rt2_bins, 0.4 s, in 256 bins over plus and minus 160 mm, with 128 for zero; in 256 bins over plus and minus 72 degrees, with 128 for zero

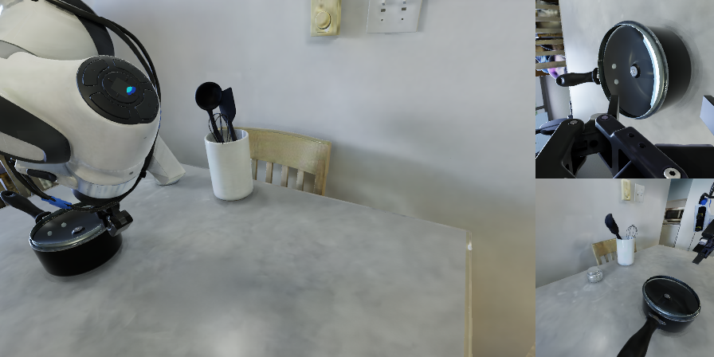R 498 40 172, 14 74 -66, -6 -66 -75, 75. Camera 287 -469 443, 75 48 -46, 51 -86 -6

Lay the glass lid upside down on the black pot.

0 128 129 128 128 127 128 38
